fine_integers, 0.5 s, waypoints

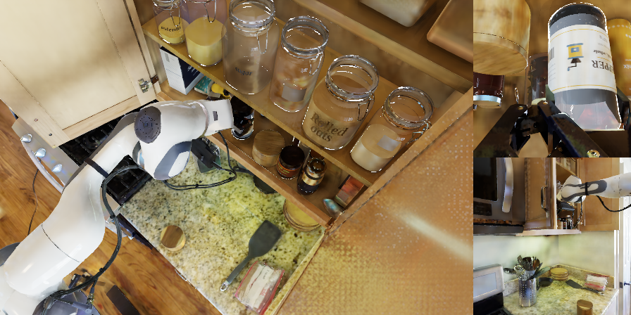R 854 -51 624, 76 -5 -65, 6 100 0, 59. Camera 463 -385 1361, 34 31 -89, 68 -73 1
85396,-5097,62436,719,22785,-339,5853

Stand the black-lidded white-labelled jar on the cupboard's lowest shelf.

85901,-5819,60188,779,23029,-353,1829
